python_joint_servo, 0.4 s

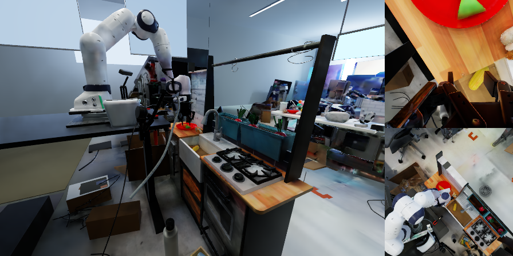R joints 14 49 -11 -121 22 169 99, 524 -20 186, 1 -8 -100, 91 -41 4, 51. Camera 147 -1038 488, 37 88 -29, 92 -39 0
arm.servo_j([0.239, 0.849, -0.194, -2.120, 0.380, 2.952, 1.723])
arm.gripper.move(0.051)

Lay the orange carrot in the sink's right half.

arm.servo_j([0.339, 0.843, -0.215, -2.083, 0.310, 2.896, 1.688])
arm.gripper.move(0.057)
